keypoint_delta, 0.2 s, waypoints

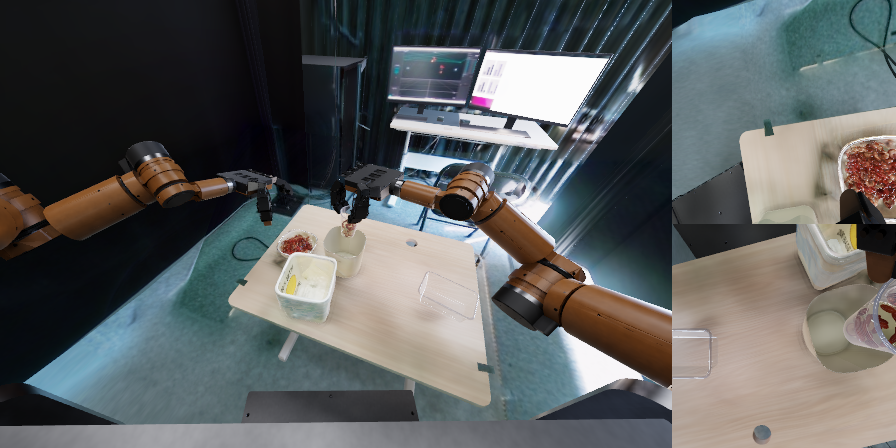R 43 444 558, -17 97 -16, 22 -12 -97, 47, tips -93 -72 150, -108 -128 149, -82 -145 148, -37 -90 43, -18 -109 35. L -236 511 648, 11 96 -26, -20 28 94, 151, tips -93 47 167, -182 207 116, -158 230 113, -37 90 42, -18 109 36. Base. Camera 697, 1 65 76, 100 -2 0

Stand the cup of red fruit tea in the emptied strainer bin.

R498512501501499500499502508i500500500m500500500r500500500l500500500 L500500500501498496499501504t500500500i500500500m499500499r500500500l500500500 B500500500
